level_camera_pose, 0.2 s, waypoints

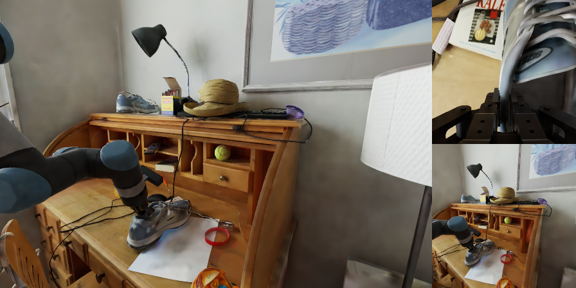R -250 356 555, -5 88 47, 86 28 -43, 7. Camera 444, 0 18 98, 100 -1 0
R438589389495588547586528457007

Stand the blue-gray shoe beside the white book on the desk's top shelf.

R438584383495588547586528457000
